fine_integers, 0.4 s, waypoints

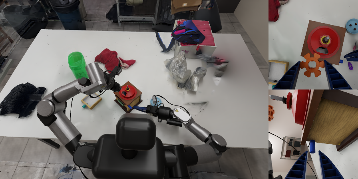R 340 -15 102, 24 96 -13, 19 -18 -96, 23. L 413 112 249, 42 -22 -88, -46 -89 0, 49. Camera -130 -32 1051, 55 3 -83, 5 -100 0
34017,-1548,10247,-17147,78,-3561,2294,41317,11191,24893,28541,-7009,7147,4929

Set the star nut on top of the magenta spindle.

34030,-1557,10235,-17144,90,-3563,2316,43027,7723,25626,29060,-5418,7458,823
